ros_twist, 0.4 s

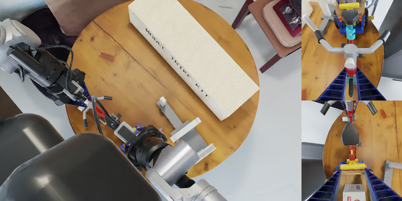R 178 60 141, -9 53 -85, 99 16 0, 54. L 148 235 109, 14 -72 -68, -99 -16 -4, 20. Camera 166 -33 1312, 11 12 -99, 74 -67 0

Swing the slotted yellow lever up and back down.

right_twist: {linear: {x: 0.002, y: -0.002, z: 0.001}, angular: {x: 0.00, y: 0.00, z: 0.00}}
right_gripper: {position: 0.052}
left_twist: {linear: {x: 0.000, y: 0.001, z: 0.000}, angular: {x: 0.00, y: 0.00, z: 0.00}}
left_gripper: {position: 0.000}
